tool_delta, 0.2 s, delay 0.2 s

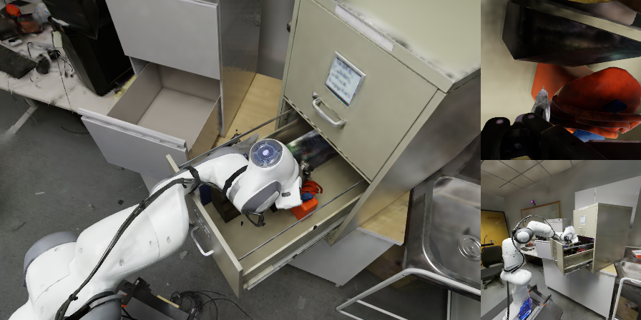R 188 848 458, 37 90 22, 60 -42 68, 87. Camera 1104, 1 83 56, 100 -1 0

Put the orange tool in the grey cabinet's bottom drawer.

R500504512500502499501
